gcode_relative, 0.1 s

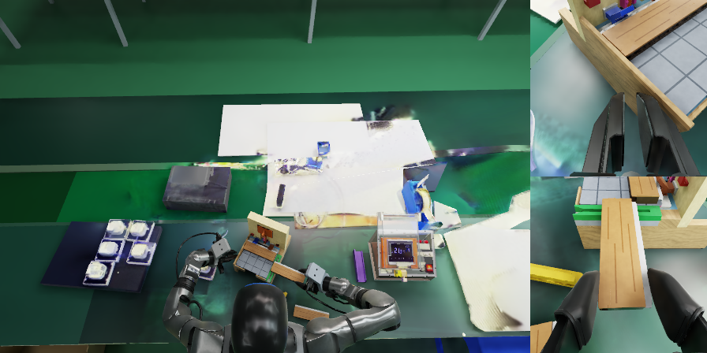R 231 -120 82, 38 78 -49, 90 -43 0, 40. L 322 112 72, 34 -75 -57, -91 -42 0, 10. Camera -97 -6 1178, 57 0 -82, -1 -100 -1

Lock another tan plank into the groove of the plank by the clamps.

T1 G91 G1 X0.5 Y1.4 Z0.0 A0.0 B0.0 C0.0 S0.0
T2 G91 G1 X0.0 Y0.0 Z0.0 A0.0 B0.0 C0.0 S9.1
